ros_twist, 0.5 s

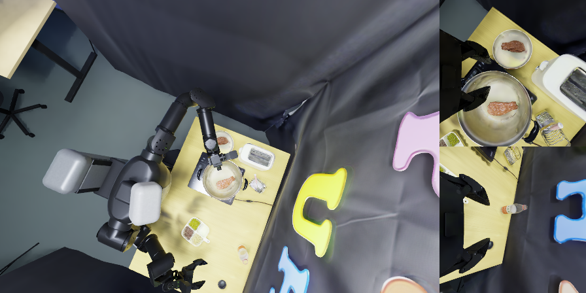R 483 -354 235, 78 18 -60, 24 -97 3, 92. L 288 283 172, 3 3 -100, 61 -79 -1, 67. Camera 337 202 1446, -6 14 -99, 93 38 0

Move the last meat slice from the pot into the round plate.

right_twist: {linear: {x: 0.000, y: 0.000, z: 0.000}, angular: {x: 0.00, y: 0.00, z: 0.00}}
right_gripper: {position: 0.092}
left_twist: {linear: {x: 0.062, y: -0.093, z: -0.007}, angular: {x: -0.02, y: 0.02, z: 0.02}}
left_gripper: {position: 0.073}
